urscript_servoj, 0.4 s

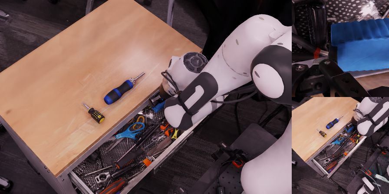R joints -32 10 26 -156 0 184 1, 479 -32 -19, 34 3 -94, 13 99 8, 53. Camera 23 464 1088, 38 -36 -85, -68 -73 0
servoj([-0.5520, 0.1726, 0.4454, -2.7259, -0.0062, 3.2147, 0.0252])
rq_move(94)

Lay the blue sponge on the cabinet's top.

servoj([-0.9779, -0.0806, 0.7934, -2.5371, 0.3417, 2.7607, -0.3719])
rq_move(215)
